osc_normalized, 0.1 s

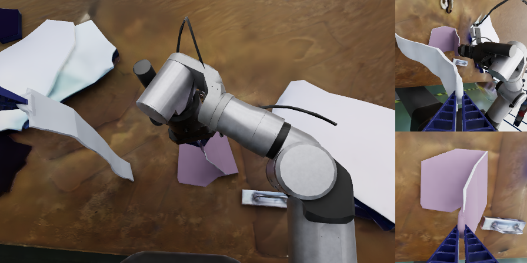R 413 -37 195, 5 -19 -98, 21 -96 19, 9. L 353 258 504, 26 -64 -73, 27 -67 69, 9. Camera 165 -38 840, 41 2 -91, 4 -100 0

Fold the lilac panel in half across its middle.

[-0.017, 0.062, -0.061, 0.002, -0.016, -0.013, 1.00, 0.000, 0.000, 0.000, 0.000, 0.000, 0.000, 1.00]
